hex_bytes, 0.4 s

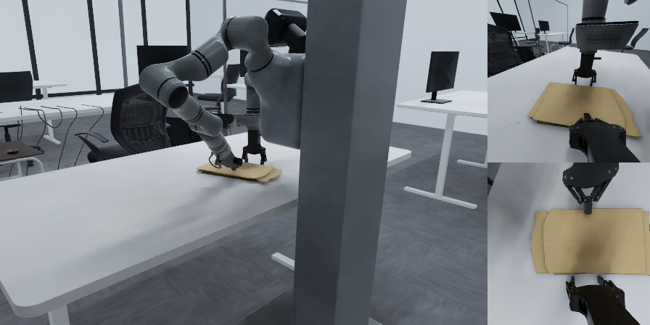R 42 432 1437, 2 100 -1, -89 2 45, 63. L -33 406 1289, 25 64 73, 95 1 -33, 0. Camera 445, 0 29 96, 100 0 0

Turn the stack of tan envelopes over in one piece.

8008008008008008000107F57F87F9800800800FFF
